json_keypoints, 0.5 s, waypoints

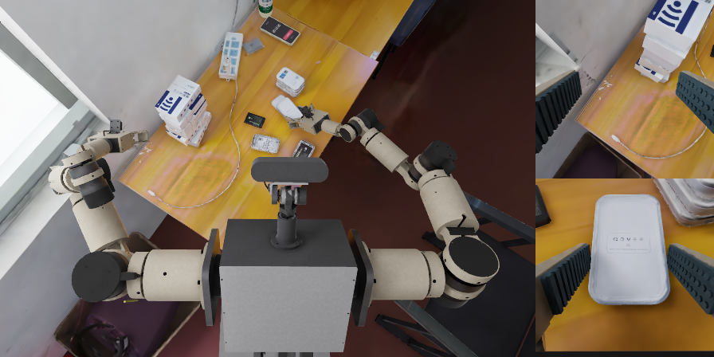R 622 -65 22, 58 50 -65, 65 -76 -1, 63. L 410 447 291, 57 1 -82, 2 -100 1, 76. Camera -20 50 1215, 30 -1 -95, 0 -100 1
{"right": {"points": [552.3, -124.5, 99.4, 594.6, -33.0, 22.1, 648.6, -96.0, 21.6]}, "left": {"points": [341.8, 445.7, 389.8, 411.2, 398.8, 291.4, 409.0, 494.4, 290.8]}}

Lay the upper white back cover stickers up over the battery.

{"right": {"points": [559.7, -118.8, 132.3, 602.9, -28.4, 54.9, 655.2, -89.5, 54.6]}}
